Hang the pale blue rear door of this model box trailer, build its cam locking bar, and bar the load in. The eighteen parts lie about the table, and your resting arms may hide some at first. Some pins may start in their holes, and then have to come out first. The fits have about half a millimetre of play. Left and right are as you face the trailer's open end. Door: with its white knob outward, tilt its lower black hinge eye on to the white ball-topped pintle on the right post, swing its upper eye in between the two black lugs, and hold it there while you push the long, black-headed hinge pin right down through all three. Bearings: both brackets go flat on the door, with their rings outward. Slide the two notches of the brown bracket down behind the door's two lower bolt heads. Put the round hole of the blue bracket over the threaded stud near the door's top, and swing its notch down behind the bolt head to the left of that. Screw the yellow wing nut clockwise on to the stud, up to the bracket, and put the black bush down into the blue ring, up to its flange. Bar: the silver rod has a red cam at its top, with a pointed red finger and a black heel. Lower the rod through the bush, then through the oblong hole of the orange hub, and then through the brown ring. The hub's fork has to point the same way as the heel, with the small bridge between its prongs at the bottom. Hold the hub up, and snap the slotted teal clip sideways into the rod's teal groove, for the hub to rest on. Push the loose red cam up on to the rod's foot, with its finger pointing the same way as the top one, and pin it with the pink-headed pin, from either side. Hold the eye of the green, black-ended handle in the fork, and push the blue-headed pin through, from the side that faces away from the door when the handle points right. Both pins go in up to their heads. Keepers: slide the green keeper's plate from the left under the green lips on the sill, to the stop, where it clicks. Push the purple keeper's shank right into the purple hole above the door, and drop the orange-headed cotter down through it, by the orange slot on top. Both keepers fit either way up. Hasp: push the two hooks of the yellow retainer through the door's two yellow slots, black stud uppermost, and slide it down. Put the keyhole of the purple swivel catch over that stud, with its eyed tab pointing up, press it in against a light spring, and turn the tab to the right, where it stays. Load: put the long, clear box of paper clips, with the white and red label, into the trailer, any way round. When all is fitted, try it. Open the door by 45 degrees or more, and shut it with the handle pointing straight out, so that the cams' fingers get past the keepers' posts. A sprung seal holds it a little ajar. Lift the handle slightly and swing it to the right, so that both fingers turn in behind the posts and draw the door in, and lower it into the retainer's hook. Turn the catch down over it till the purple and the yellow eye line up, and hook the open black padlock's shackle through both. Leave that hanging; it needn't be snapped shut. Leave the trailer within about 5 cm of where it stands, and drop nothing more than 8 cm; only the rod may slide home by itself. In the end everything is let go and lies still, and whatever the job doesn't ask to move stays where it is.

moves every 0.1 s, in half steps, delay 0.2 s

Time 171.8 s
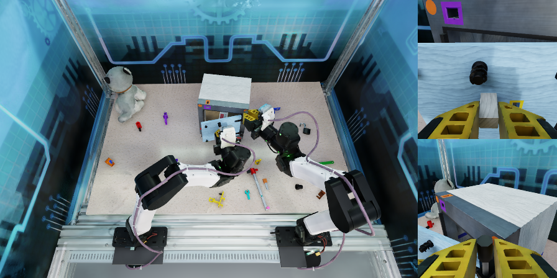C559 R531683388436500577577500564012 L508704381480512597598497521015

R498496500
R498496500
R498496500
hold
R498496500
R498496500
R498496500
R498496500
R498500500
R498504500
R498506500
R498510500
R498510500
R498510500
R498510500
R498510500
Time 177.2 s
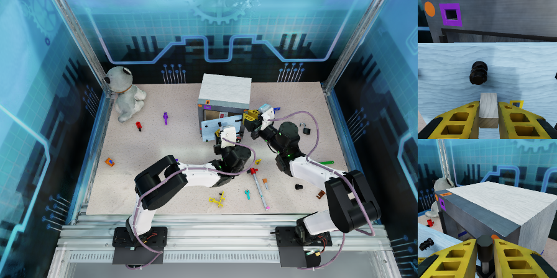C559 R531683388436501577577500564012 L508703381480512597598499521015

R500494500
R500494500
R500494500
R500494500
R500494500
R500494500
R500494500
R500494500
R500494500
R500494500
R500494500
R500494500
R500494500
R500494500
R500494500
R500494500
R500494500
R500494500
R500494500
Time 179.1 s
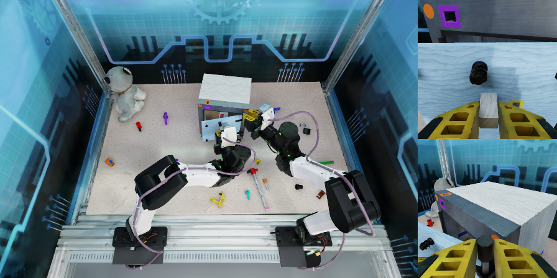C559 R531683388436501577577500564012 L508703381480512597598500520015

R500494500
R500494500 L498502500
R500496500 L498504498500500496490
R500496500
R500496500
R500496500
R500496500
R500496500
R500496500
hold
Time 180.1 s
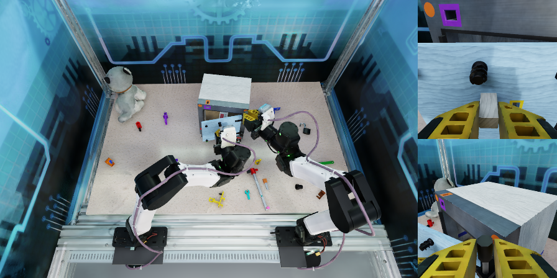C559 R531683388436501577577500564012 L508703381480512597598499520015

hold
R498506502
R498506502
R498506502
R500506502
R500506502
R500506502 L500498500
R498506502 L502498500498500504490
R498506502 L502498500
R500508502 L502498502
R500508502 L500496502
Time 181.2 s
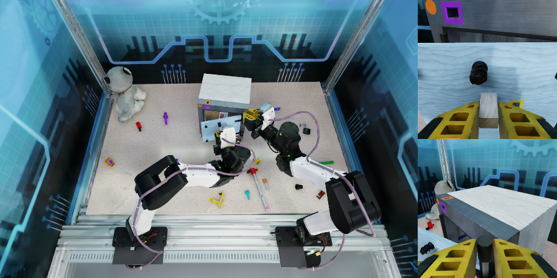C559 R531681388436499577577500564012 L508704381480512597598497521015

R500508500
R500506500
R500508502
R500506500
R500506500
R500506500
R500508500
R500506500
R500506500
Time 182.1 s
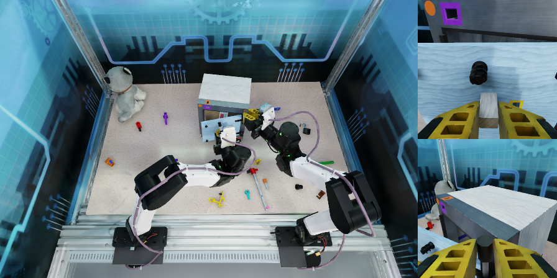C559 R531681388436499577577500564012 L508703381480512597598498521015

R500506500
R498506500
R500504500
hold
hold
hold
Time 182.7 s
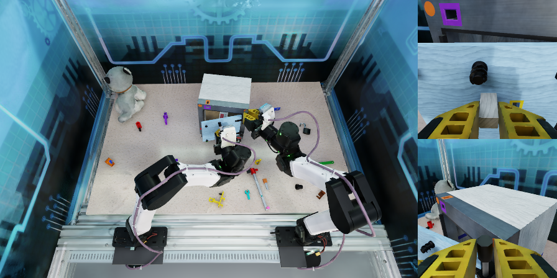C559 R531682388436499577577500564012 L508703381480512597598499521015

L502500498502500502490
L500500500
L500500500
hold
hold
hold
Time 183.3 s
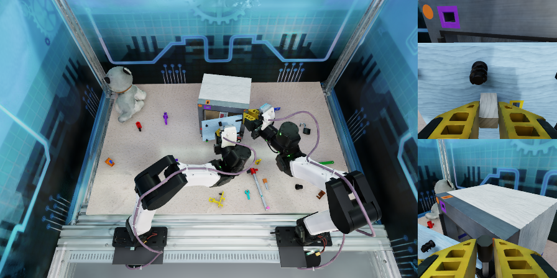C559 R531682388436500577577500564012 L508703382480512597598501520015

hold
hold
hold
L498504500
hold
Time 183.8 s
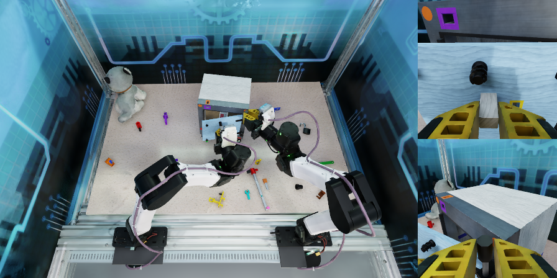C559 R531682388436500577577500564012 L508703382480512597598501520015

hold
hold
hold
R500506500
R500510502
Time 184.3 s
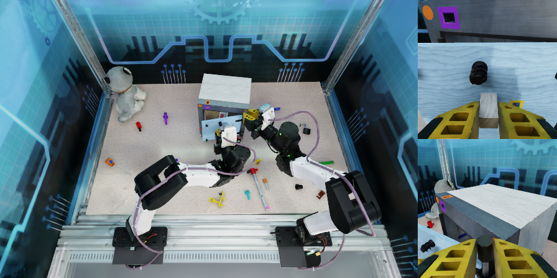C559 R531682388436500577577500564012 L508703382480511597598501520015

R500510500
R500508500
R500508500
R500508500
R500508500
R500508500
R500508500
R500508500
R500508500
R500508500
R500508500
R500508500
R500508500
R500506500
R500502500
R500498500
R500496500
R500496500
R500496500
R500496500
R500496500
R500496500
R500496500
R500496500
R500496500
R500494500
R500494500
